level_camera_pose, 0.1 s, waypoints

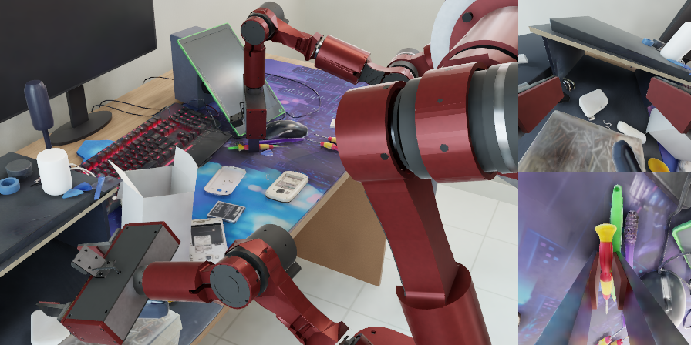R -11 703 1273, -1 99 11, -7 -11 99, 12. L -259 570 651, -81 38 45, 36 -28 89, 92. Camera 716, 0 52 85, 100 0 0
R497676568499599511493489599012 L435642413419538545536472589092

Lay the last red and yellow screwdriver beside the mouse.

R498661568500599510493490599000
